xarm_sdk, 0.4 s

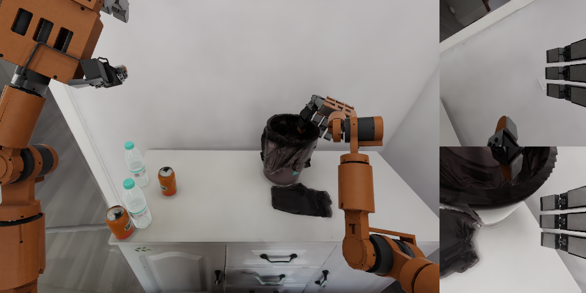R 745 -470 213, 0 47 -88, -3 88 47, 67, tips -133 -45 138, -167 -121 132, -146 -153 130, -121 -177 118. L 608 163 570, 76 4 -65, 60 35 72, 90, tips -133 48 137, -182 150 125, -157 179 124, -129 202 113. Base. Head -8 38. Camera 81 -9 695, 78 -11 -62, -14 -99 1
right.set_servo_cartesian([745.0, -470.1, 212.9, 151.8, 0.8, -178.7])
right.set_gripper_position(499)
right.move_thumb(-132.5, -45.1, 137.7)
right.move_index(-167.0, -121.4, 132.4)
right.move_middle(-146.3, -152.5, 130.3)
right.move_ring(-120.9, -177.1, 117.6)
left.set_servo_cartesian([607.6, 163.2, 569.7, 132.0, 13.9, 105.4])
left.set_gripper_position(629)
left.move_thumb(-133.2, 48.3, 137.2)
left.move_index(-182.2, 150.2, 124.6)
left.move_middle(-157.1, 178.9, 123.8)
left.move_ring(-128.5, 202.0, 112.6)
base.move(0.0, 0.0, 0.0)
head.move(-7.9, 38.0)

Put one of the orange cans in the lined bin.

right.set_servo_cartesian([747.4, -471.8, 216.3, 152.0, 1.2, -178.7])
right.set_gripper_position(374)
right.move_thumb(-133.3, -48.7, 134.8)
right.move_index(-149.8, -107.9, 131.8)
right.move_middle(-128.8, -137.9, 130.3)
right.move_ring(-104.7, -162.5, 117.2)
left.set_servo_cartesian([607.6, 163.2, 569.5, 132.1, 13.9, 105.4])
left.set_gripper_position(627)
left.move_thumb(-133.1, 48.1, 137.4)
left.move_index(-182.9, 150.7, 124.3)
left.move_middle(-157.3, 179.2, 123.7)
left.move_ring(-128.6, 202.1, 112.6)
head.move(-7.9, 37.9)
